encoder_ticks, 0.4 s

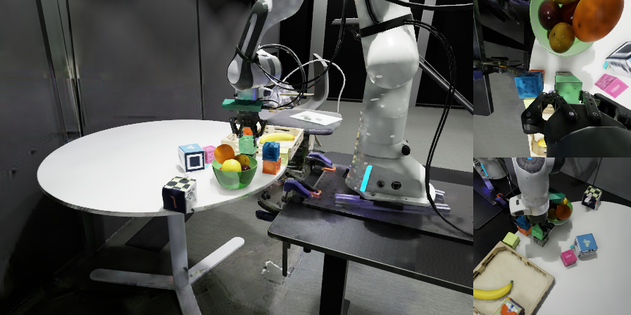R joints 4 18 -18 -142 14 158 57, 447 -134 99, -1 0 -100, 99 13 -1, 49. Camera -56 918 511, 43 -82 -37, -89 -46 0
2094,2253,1844,427,2213,3847,2697,49

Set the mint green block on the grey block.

2075,2273,1865,436,2239,3863,2677,9
